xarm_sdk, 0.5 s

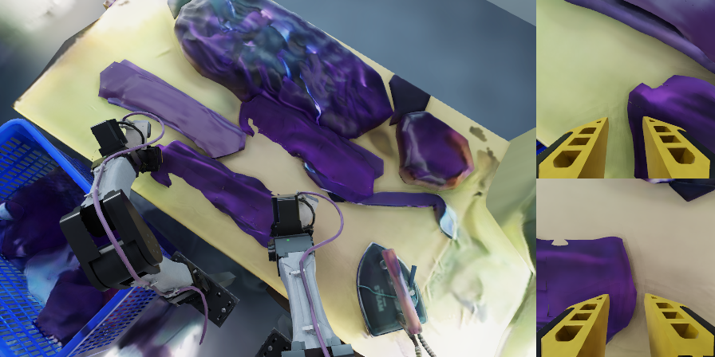R 273 51 32, 33 7 -94, 21 -98 0, 34. L 193 494 31, 32 30 -90, 62 -78 -5, 33. Camera 150 46 888, 21 15 -96, 59 -81 0
right.set_servo_cartesian([273.3, 51.5, 31.7, 179.8, -19.9, 12.2])
right.set_gripper_position(315)
left.set_servo_cartesian([193.2, 494.5, 31.2, -177.1, -26.0, 37.1])
left.set_gripper_position(304)

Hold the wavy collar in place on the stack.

right.set_servo_cartesian([263.5, 49.2, 79.1, 179.8, -20.5, 12.2])
right.set_gripper_position(318)
left.set_servo_cartesian([185.2, 482.8, 75.8, -177.2, -25.9, 36.9])
left.set_gripper_position(309)
